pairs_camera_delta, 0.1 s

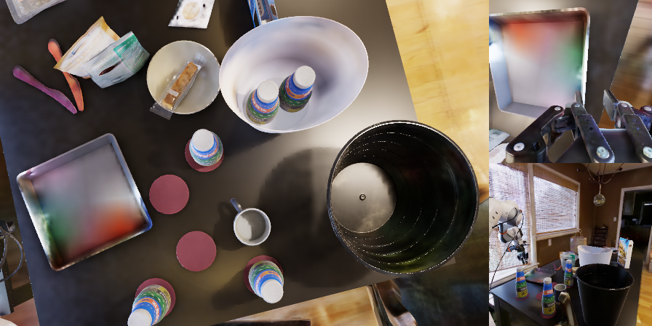R -487 138 1009, 31 -7 95, -87 39 31, 29. Camera 1153, 3 -8 -100

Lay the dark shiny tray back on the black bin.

position x=+19 y=-5 z=+55 rotation rx=+0.3 ry=-0.4 rz=-0.8 grip=+1
